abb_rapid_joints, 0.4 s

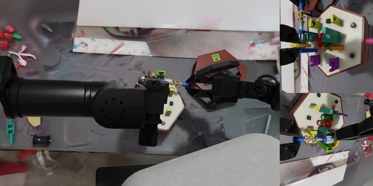R joints -48 -70 73 -127 -26 27 19, 410 -117 186, 37 59 -72, 92 -15 35, 14. L joints -79 33 -102 -120 -54 0 -77, 416 3 205, 49 -7 -87, 15 99 0, 9. Camera 151 56 914, 31 -2 -95, -5 -100 0
T_ROB_R: MoveAbsJ [-47.9,-70.5,73.1,-126.8,-25.9,26.7,19.2], vmax, fine, tool0;
T_ROB_R: g_MoveTo 13.6;
T_ROB_L: MoveAbsJ [-78.9,33.2,-102.4,-120.0,-53.5,-0.1,-77.2], vmax, fine, tool0;
T_ROB_L: g_MoveTo 9.0;

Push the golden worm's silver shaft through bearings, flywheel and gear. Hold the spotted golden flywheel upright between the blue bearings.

T_ROB_R: MoveAbsJ [-48.1,-69.3,73.1,-127.0,-26.0,28.0,18.9], vmax, fine, tool0;
T_ROB_R: g_MoveTo 0.0;
T_ROB_L: g_MoveTo 0.0;
